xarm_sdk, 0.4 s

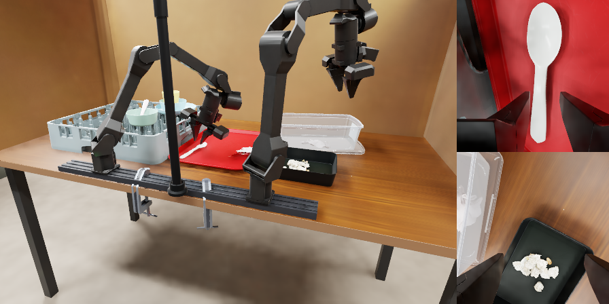R 266 -427 265, 20 -14 -97, -88 -46 -12, 63. L 275 55 52, 2 36 -93, -12 -93 -36, 24. Camera -638 -388 404, 88 31 -37, 34 -94 0
right.set_servo_cartesian([265.7, -426.9, 264.5, -173.0, -12.3, -64.2])
right.set_gripper_position(621)
left.set_servo_cartesian([275.3, 55.2, 52.1, -158.9, 1.3, -6.6])
left.set_gripper_position(236)

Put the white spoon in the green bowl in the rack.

right.set_servo_cartesian([265.7, -426.8, 264.5, -172.9, -12.4, -64.2])
right.set_gripper_position(632)
left.set_servo_cartesian([274.0, 63.5, 34.6, -159.0, 1.3, -7.5])
left.set_gripper_position(241)
